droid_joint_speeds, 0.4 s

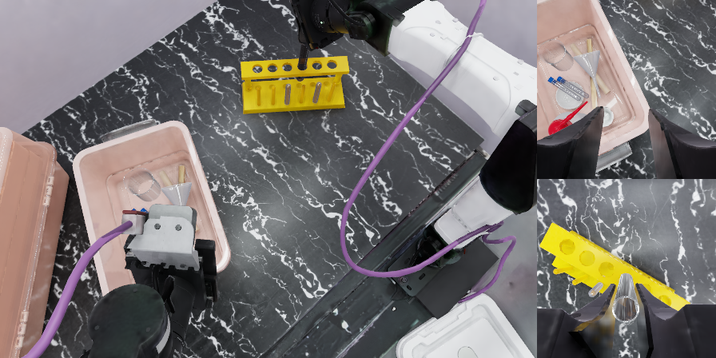R joints -7 99 85 -30 0 0, 462 -360 191, 71 -9 -70, -12 -99 1, 18. L joints -44 72 69 -28 1 0, 270 40 270, 61 -61 -51, -70 -71 0, 44. Camera 152 6 776, 23 -20 -95, -66 -76 1

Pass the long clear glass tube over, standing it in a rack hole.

[0.00, 0.00, -0.09, 0.10, 0.00, 0.00, 1.00, 0.00, 0.00, 0.00, 0.00, 0.00, 0.00, 0.51]
